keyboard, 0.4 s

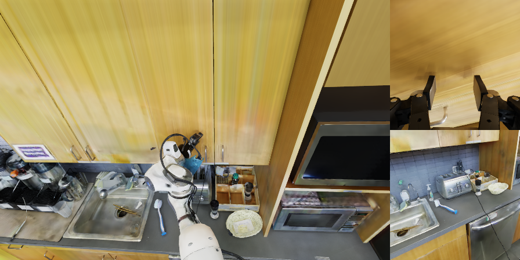R -24 600 706, 55 9 83, 38 -91 -15, 49. Camera 1286, -4 61 79, 100 7 0

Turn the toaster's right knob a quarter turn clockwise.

> a20 f36 s25 k1 q2 l3
